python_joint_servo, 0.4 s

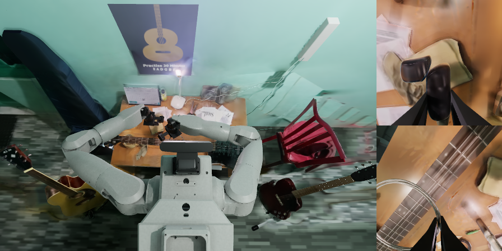R joints -53 -25 82 105 25 -40 84, 401 91 149, -9 10 -99, 80 60 -1, 5. L joints 60 57 -92 -96 5 29 54, 517 242 76, 1 -15 -99, -99 10 -2, 30. Camera -29 4 1445, 36 -1 -93, 1 -100 2
right.servo_j([-0.931, -0.441, 1.439, 1.827, 0.428, -0.702, 1.459])
right.gripper.move(0.005)
left.servo_j([1.054, 0.995, -1.598, -1.683, 0.095, 0.512, 0.951])
left.gripper.move(0.030)

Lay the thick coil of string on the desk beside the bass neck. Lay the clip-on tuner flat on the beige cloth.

right.servo_j([-0.944, -0.342, 1.526, 1.830, 0.440, -0.675, 1.450])
right.gripper.move(0.000)
left.servo_j([1.002, 0.930, -1.607, -1.627, 0.036, 0.452, 0.953])
left.gripper.move(0.000)
